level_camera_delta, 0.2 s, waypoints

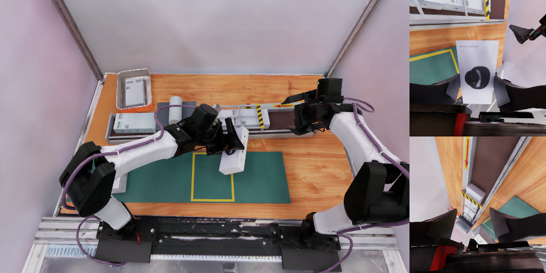R 296 697 498, -10 79 60, 25 61 -75, 85. L 83 711 369, 70 63 32, 69 -71 -12, 79. Camera 855, -2 86 51, 100 2 0

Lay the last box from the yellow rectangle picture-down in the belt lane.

R486475480524473505501 L522467507494511466488
